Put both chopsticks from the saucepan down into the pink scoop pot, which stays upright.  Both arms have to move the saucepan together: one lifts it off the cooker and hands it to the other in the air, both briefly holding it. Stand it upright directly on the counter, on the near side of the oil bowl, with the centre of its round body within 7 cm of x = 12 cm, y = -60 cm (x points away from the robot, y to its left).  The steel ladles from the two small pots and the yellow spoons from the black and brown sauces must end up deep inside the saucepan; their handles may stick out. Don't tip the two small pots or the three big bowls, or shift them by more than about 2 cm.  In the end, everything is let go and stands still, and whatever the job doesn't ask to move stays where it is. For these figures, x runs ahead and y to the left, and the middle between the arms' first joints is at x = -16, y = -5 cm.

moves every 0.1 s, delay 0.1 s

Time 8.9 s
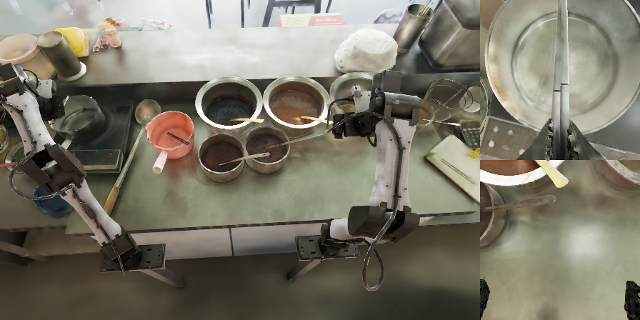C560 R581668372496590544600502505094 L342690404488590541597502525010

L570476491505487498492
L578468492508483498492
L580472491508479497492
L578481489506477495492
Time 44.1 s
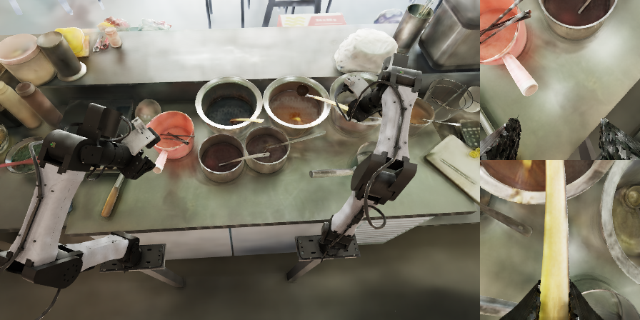C560 R590673392482590539584492554016 L433665345529588538569508428056

R494482485501495503490
R493490491500495502490
R493494494500496502490
R494494496500497501490
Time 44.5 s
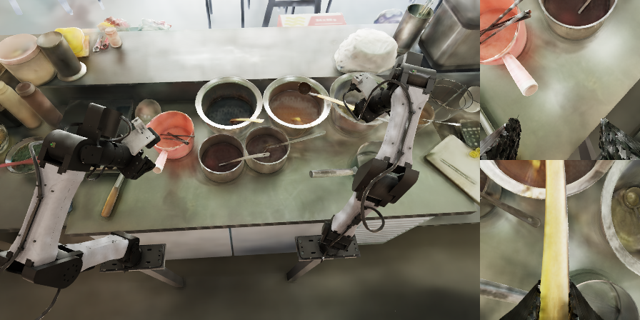C560 R590670389479590539582494557016 L433665345529588538569508428056

R495494497
R496494498
R497495499
R497497499
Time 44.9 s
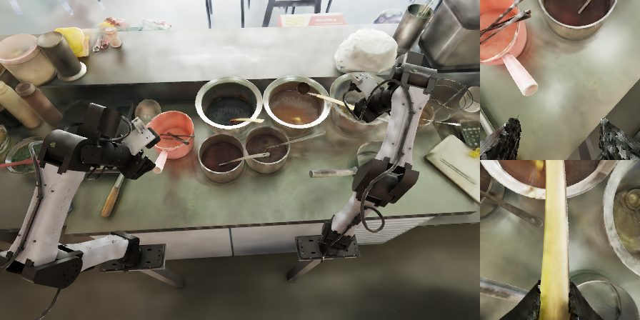C560 R590668389479589539582494558016 L433665345529588538569508428056

R498499500
hold
hold
hold
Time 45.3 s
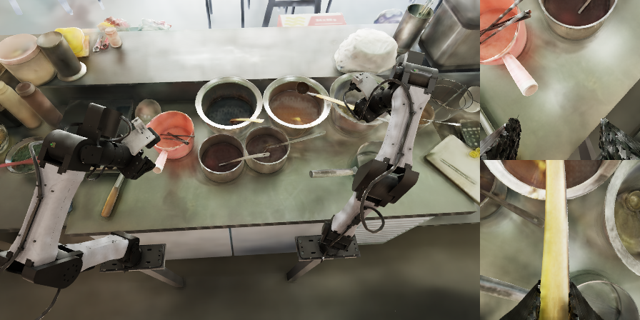C560 R589668388478590539581494558016 L433665345529588538569508428056

hold
R504500495501501499490
R508499488502503499490
R516497472504506498490
R525495458506510496490
R534495445509512494490
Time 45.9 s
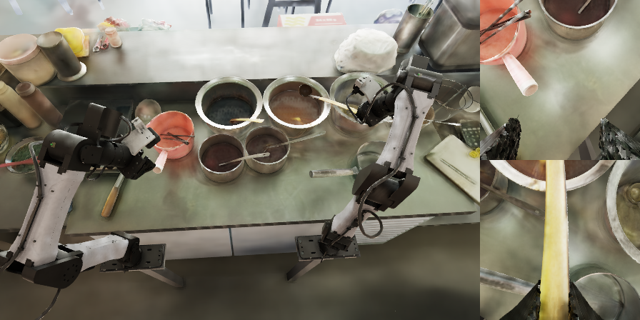C560 R593668380481589540585494553016 L433665345529588538569508428056

R539496439511513493490
R542504437510513493490
R543510438508512494490
R542519440506511496490
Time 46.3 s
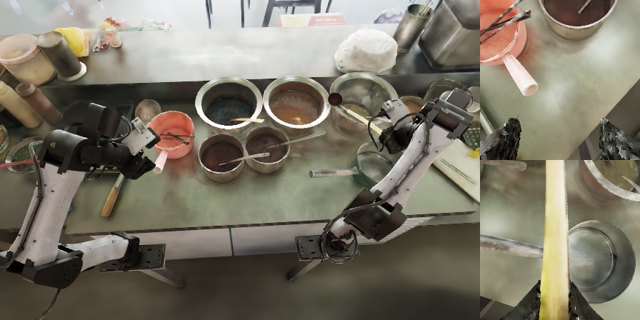C560 R607667357495586551593485533016 L433665345529588538569508428056

R541525440504509497490
R536533440501507500490
R532536440500506501490
R526546450498504504490
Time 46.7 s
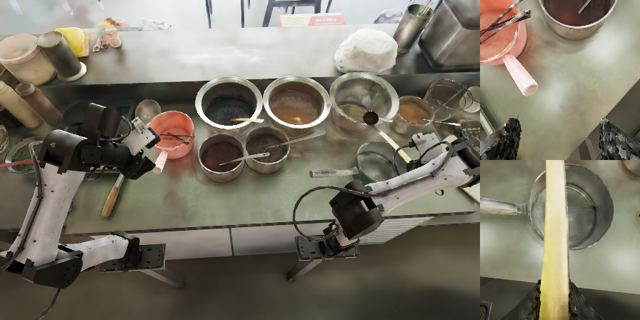C560 R623674336508585552597482514016 L433665345529588538569508428056

R522557459495504508490
R514564483493501510490
R510565499491500509490
R506563508489500508490
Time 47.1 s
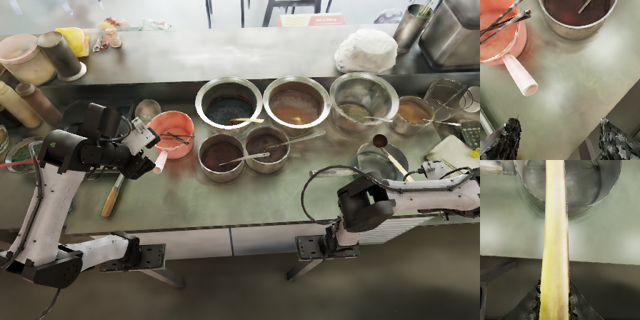C560 R627691327501588548599492512016 L433665345529588538569508428056

R505561512488502508490
R506551509489504507490
R506542505490505505490
R504529500492505504490
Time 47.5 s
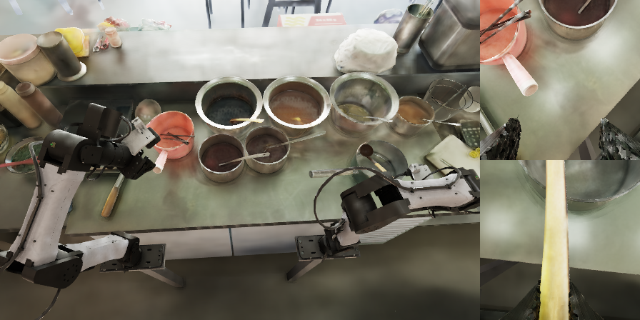C560 R628704332495591541599499515016 L433665345529588538569508428056

R502520498494504503490
R500515496496504503490
R498514496496503504490
R497514496496503504490
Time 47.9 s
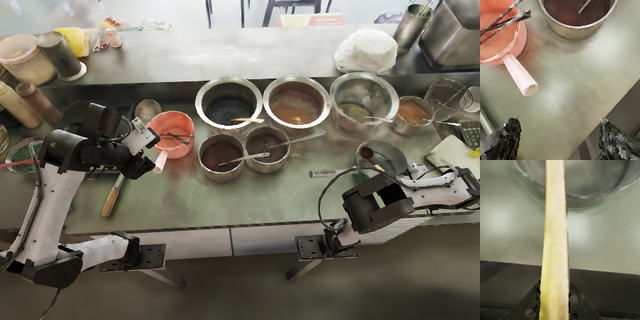C560 R629706333497592539599498513016 L433665345529588538569508428056

R497514496496503504490
R497512496497502504490
R499507497498501502490
R500503499
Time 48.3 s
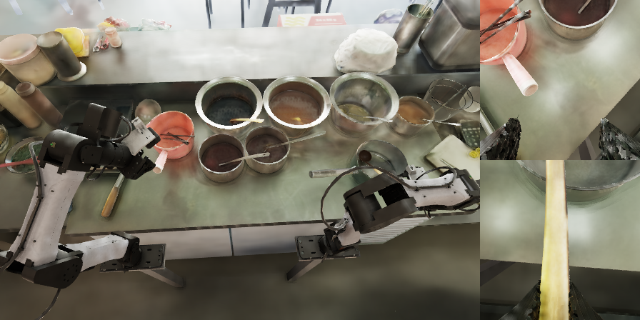C560 R628709332494593537599502511016 L433665345529588538569508428056

hold
hold
hold
hold
R499499500500500500520
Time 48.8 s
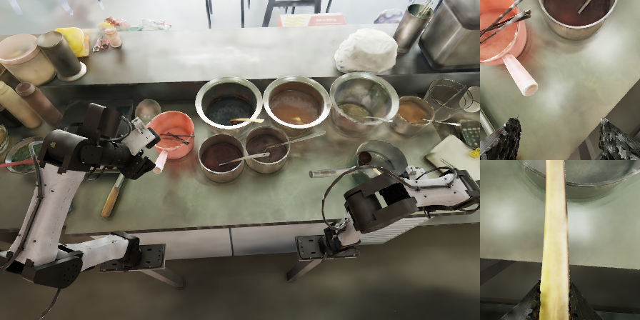C560 R628709332494593536599502511016 L433665345529588538569508428056

R499499500500500500520
R499499500500500500517
hold
hold
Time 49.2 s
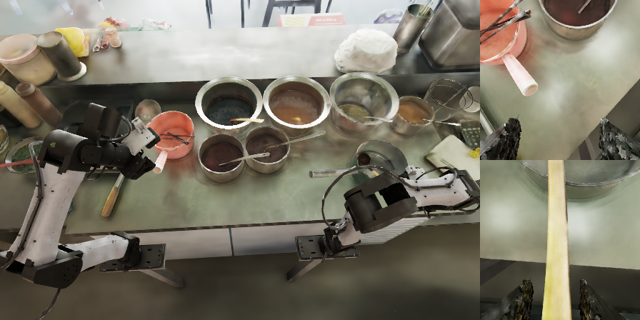C560 R628709332494593536599502511034 L433665345529588538569508428056

hold
R499491499
R499483497
R493465499500498500500
R486448501500497500500
R463452517500492500500
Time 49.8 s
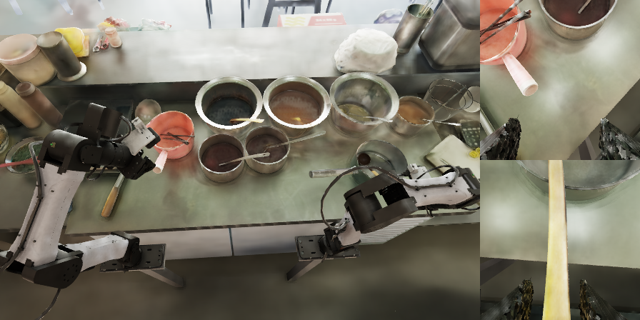C560 R629703332495593537599501511034 L433665345529588538569508428056

R438463531499488501500
R421474540498486502500
R421480538497489503500
R426487536495492504500
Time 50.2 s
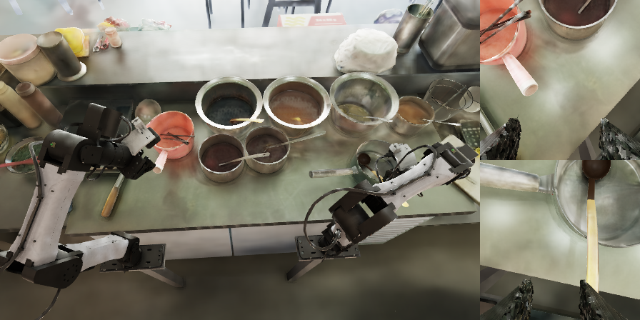C560 R608691346492592537594496532034 L433665345529588538569508428056

R431491536494495504500
R435491537495496502505
R440488539497497500505
R445484545500498498505
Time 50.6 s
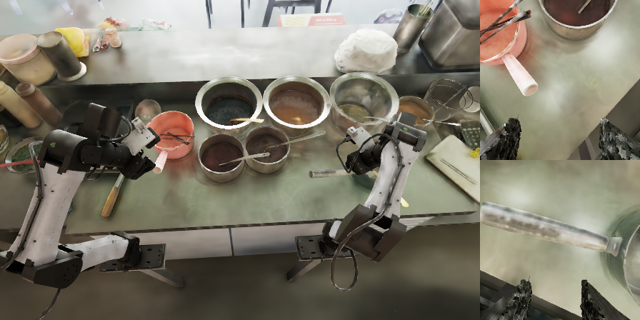C560 R581690357481594527586503550039 L433665345529588538569508428056

R447484552501498497500
R447486557502498496500
R446487559503497496500
R444486560505496497500
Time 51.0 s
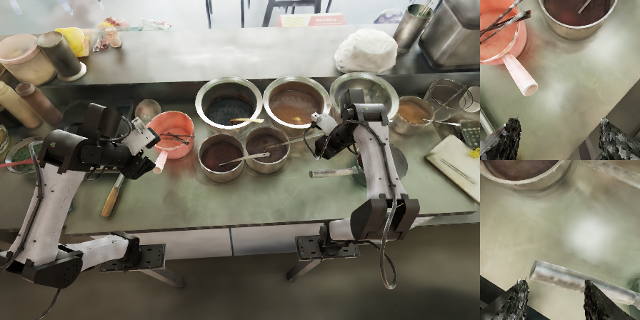C560 R559688370479596520579504561041 L433665345529588538569508428056

R443487561505494498500
R441489561506493498500
R440491560505492498500
R444493554504491498505
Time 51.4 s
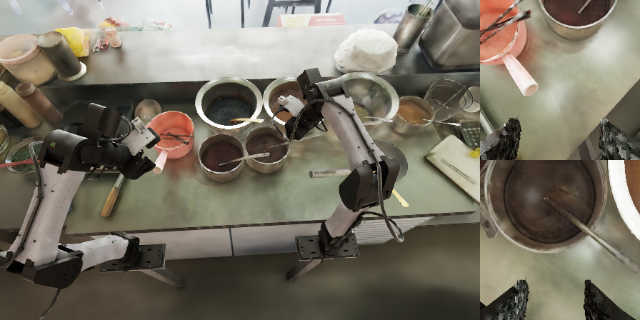C560 R536686387477596519571503571041 L433665345529588538569508428056

R448494548503492498505
R465497533501494497500
R477499521499496497500
R493500507498498497500
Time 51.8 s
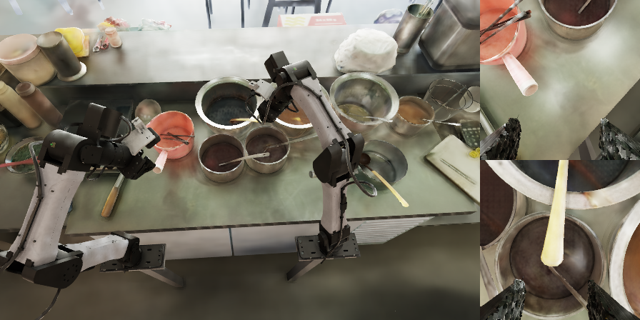C560 R519685401474595520564501577045 L433665345529588538569508428056

R502500502498500497500
R506501499499500497500
R504499501
R504499503
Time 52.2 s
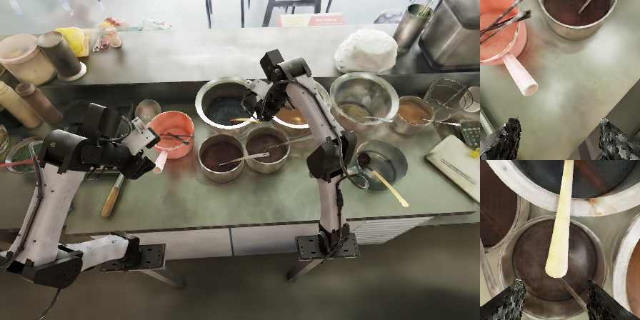C560 R518685400475595518563502577045 L433665345529588538569508428056

R503499503
R503499504
R502499504
R501501503
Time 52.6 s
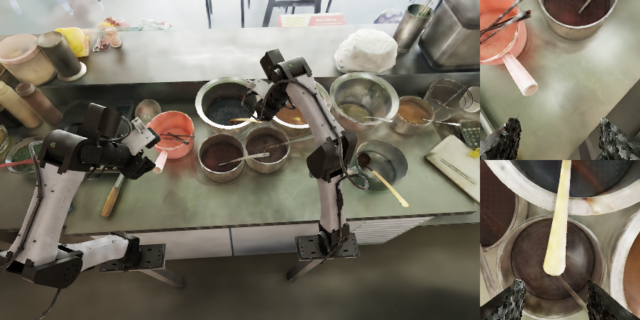C560 R519685401476595519563500577045 L433665345529588538569508428056

R501503502
R501502501
hold
hold
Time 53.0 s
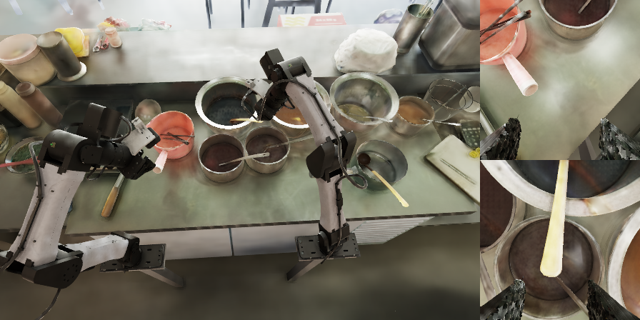C560 R519685401477595519563500577045 L433665345529588538569508428056

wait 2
R499505500499502500500
R498510500498504499500
R496523501497507499500
R494535501495510498500
R491540504496511499500
R488534510501510501500
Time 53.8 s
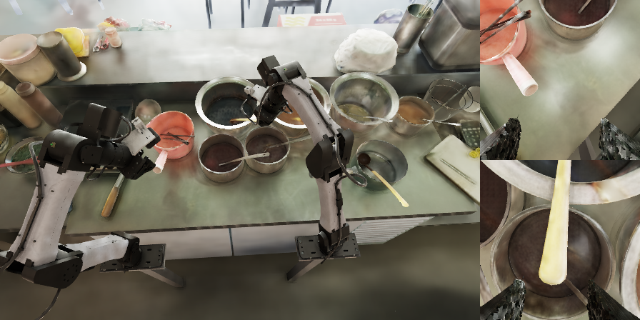C560 R519695399482598512567503574045 L433665345529588538569508428056

R489526513503508502500
R491519513504506502500
R492508512505504503500
R494506508504503502500
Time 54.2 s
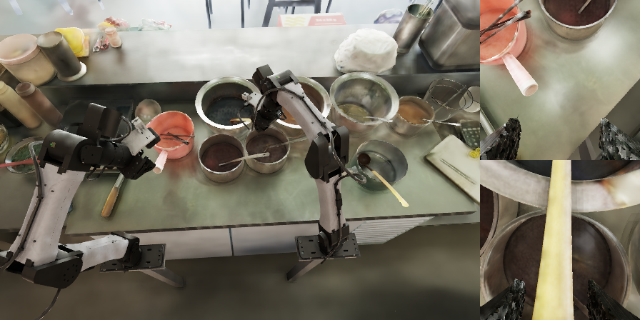C560 R517702401483598513570503571045 L433665345529588538569508428056

R495504505503503502486
R496502504503503501486
R496501503502503501491
R496500502502502501500
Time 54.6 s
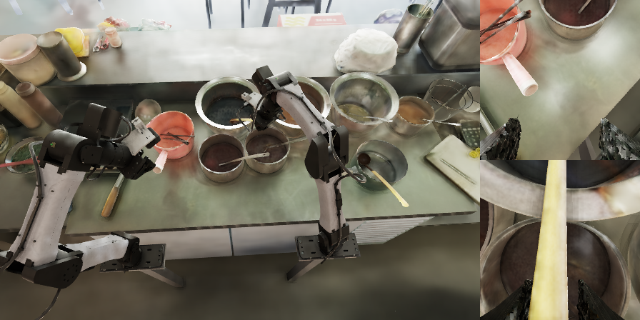C560 R517703402483597514571502570032 L433665345529588538569508428056

R497500501
R499499501
R500497501501501501469
R500495501502501501469
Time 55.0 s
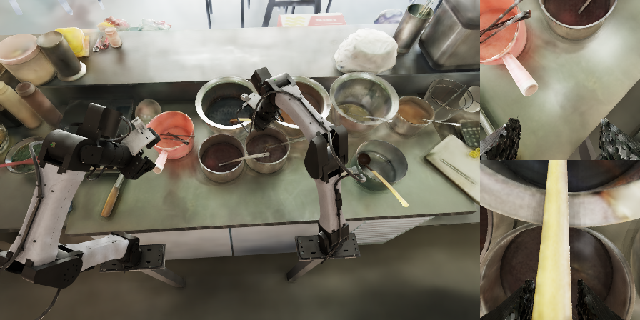C560 R516704402483597515572502569015 L433665345529588538569508428056

R500495500501500501486
R500495500501500501486
R500495499501500501486
R501486499502500502490
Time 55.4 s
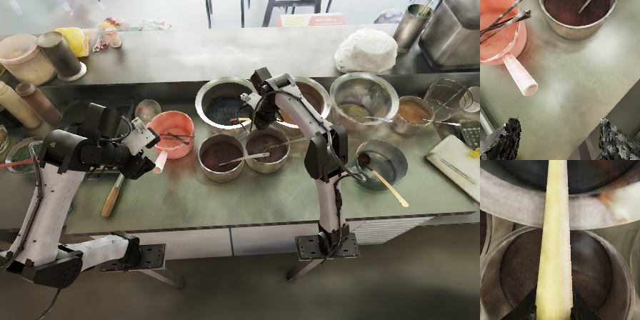C560 R516704403482597515572502569015 L433665345529588538569508428056

R501478499503500503490
R503457496507500506490
R505438493511500509490
R510422488515500513490
R512416484516499515490
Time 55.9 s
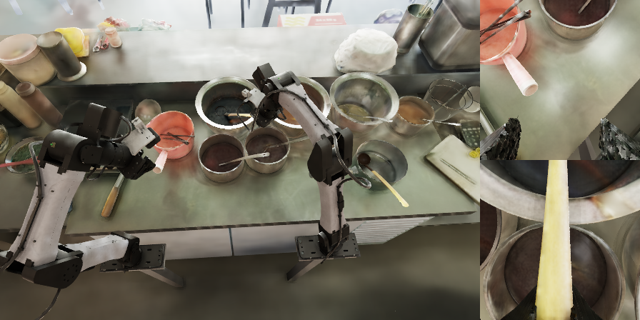C560 R517692401477594524572500569015 L433665345529588538569508428056

R512433486513499514490
R509456489508498511490
R502484494502497506490
R498500498498497503490
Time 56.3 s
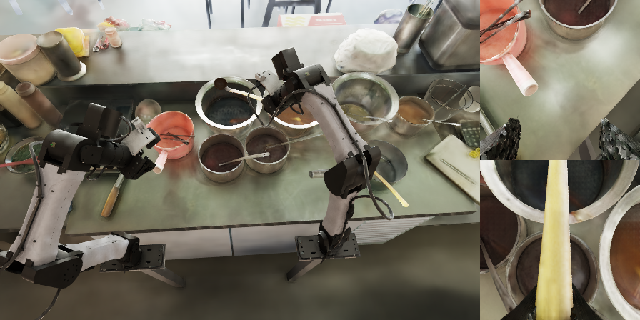C560 R521672398467586538574499568015 L433665345529588538569508428056

R497504499497497502490
R498504500498497502490
R498504500498497502490
R498504500498497501490
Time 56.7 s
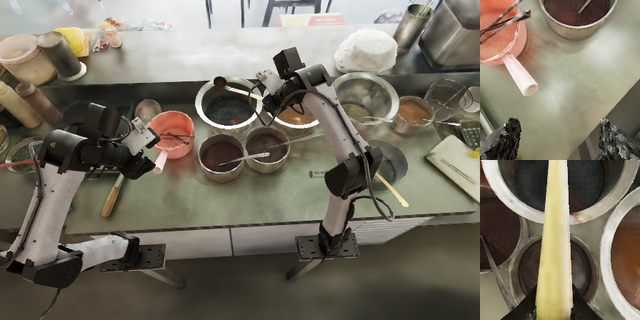C560 R520672398466586537573500568015 L433665345529588538569508428056

R499504500498497501490
R499504500
R500504501
R499504501
